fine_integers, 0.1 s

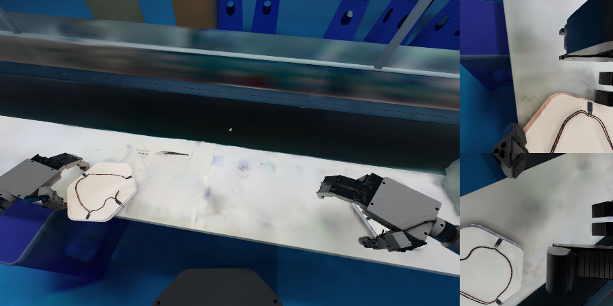R 384 -376 122, 4 7 -100, -95 -31 -6, 121, tips -62 -29 152, -100 -166 147, -76 -186 143, -6 -90 64. L 503 510 27, -10 7 -99, 98 18 -9, 124, tips -60 49 146, -92 188 127, -71 216 121, -11 105 32. Camera 244 -41 623, 56 -1 -83, -1 -100 1
38365,-37649,12185,-24843,17973,155,12145,-6219,-2909,15215,-10047,-16622,14667,-7611,-18650,14281,-552,-9005,6427,50316,50974,2702,-19361,-23212,198,12401,-6035,4893,14592,-9208,18761,12730,-7146,21555,12114,-1095,10456,3234

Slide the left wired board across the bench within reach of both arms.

38361,-37644,12188,-24845,17969,156,12400,-6223,-2924,15214,-10016,-16579,14673,-7580,-18603,14289,-558,-8992,6380,50291,47641,2650,-19533,-23043,184,12416,-6070,4869,14608,-9220,18780,12724,-7171,21593,12095,-1099,10457,3221
